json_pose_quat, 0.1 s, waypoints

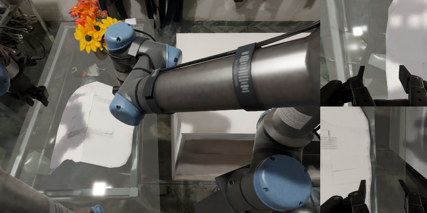R 414 -46 142, -1 -1 -100, -34 -94 1, 48. L 544 307 140, -1 0 -100, -35 -94 0, 51. Camera 19 -13 749, 49 -16 -85, -33 -94 -1
{"right": {"position": [0.414, -0.046, 0.142], "rotation": [0.003, 0.985, -0.174, -0.003], "gripper": 0.048}, "left": {"position": [0.544, 0.307, 0.140], "rotation": [0.002, 0.985, -0.175, -0.003], "gripper": 0.051}}

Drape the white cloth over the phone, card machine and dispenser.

{"right": {"position": [0.412, -0.056, 0.214], "rotation": [0.002, 0.985, -0.175, 0.000], "gripper": 0.060}, "left": {"position": [0.548, 0.318, 0.216], "rotation": [0.001, 0.985, -0.175, 0.001], "gripper": 0.060}}
